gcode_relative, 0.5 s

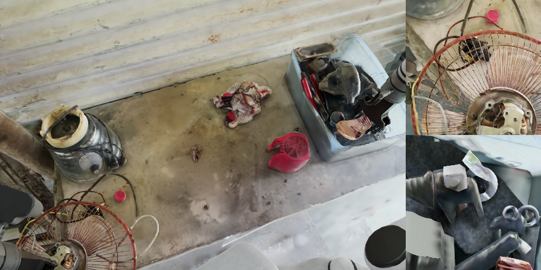R 258 -507 156, 0 1 -100, -100 -3 0, 49. L 268 304 208, 1 -1 -100, -71 -71 0, 8. Camera 106 39 864, 39 -19 -90, -44 -90 0

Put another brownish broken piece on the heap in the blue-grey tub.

T1 G91 G1 X-0.1 Y-0.4 Z-9.5 A0.0 B0.0 C0.0 S5.8
T2 G91 G1 X0.0 Y0.0 Z0.0 A0.0 B0.0 C0.0 S0.0
